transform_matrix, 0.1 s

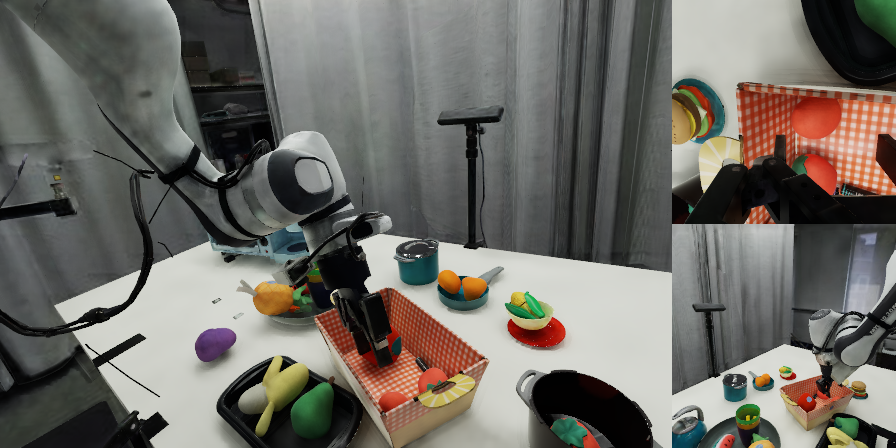R 486 -186 113, -14 -35 -93, 36 85 -38, 69. Camera 186 -465 464, 66 68 -31, 67 -72 -16
matrix: -0.922 0.361 -0.137 0.486 0.386 0.852 -0.354 -0.186 -0.011 -0.379 -0.925 0.113; gripper: 0.069

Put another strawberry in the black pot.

matrix: -0.922 0.358 -0.146 0.485 0.387 0.854 -0.348 -0.200 0.000 -0.378 -0.926 0.070
